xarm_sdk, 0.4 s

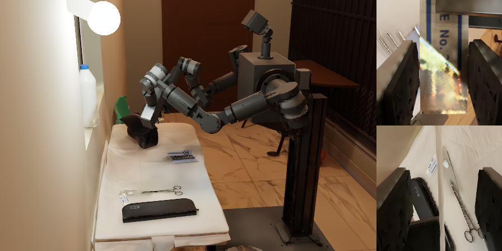R 501 33 241, 48 58 -66, -38 -54 -75, 30. L 479 67 244, -14 -73 -67, -40 -58 71, 24. Camera 526 1775 833, -10 -93 -34, -99 10 0
right.set_servo_cartesian([500.5, 32.6, 241.2, -131.3, -2.5, -37.7])
right.set_gripper_position(297)
left.set_servo_cartesian([478.7, 67.0, 243.8, 133.4, -12.2, -22.2])
left.set_gripper_position(233)

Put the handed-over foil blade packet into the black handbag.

right.set_servo_cartesian([500.5, 32.7, 241.2, -131.2, -2.5, -37.7])
right.set_gripper_position(0)
left.set_servo_cartesian([479.9, 69.3, 243.2, 133.8, -12.5, -22.3])
left.set_gripper_position(203)
